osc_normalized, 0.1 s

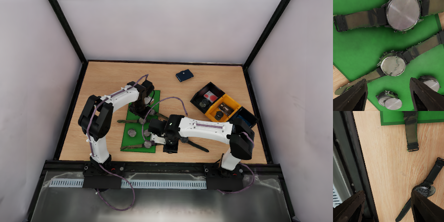R 96 -26 104, 0 0 -100, 100 -7 0, 55. L 285 137 67, 0 1 -100, -51 -86 -1, 51. Camera -203 19 972, 50 -2 -87, 1 -100 3

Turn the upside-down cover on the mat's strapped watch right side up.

[0.000, 0.000, 0.000, 0.000, 0.000, 0.000, -0.21, -0.001, 0.000, -0.004, 0.004, 0.004, -0.003, -0.08]
